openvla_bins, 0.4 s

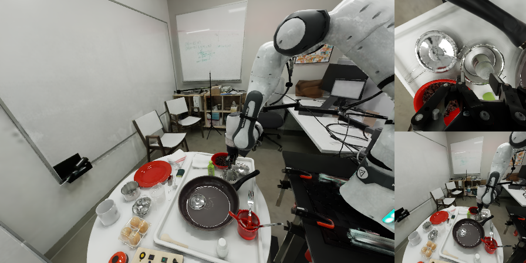R 213 210 858, 7 88 47, -65 40 -64, 48. Camera 694, -8 -89 -45

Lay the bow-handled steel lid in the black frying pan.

154 124 149 128 128 129 75
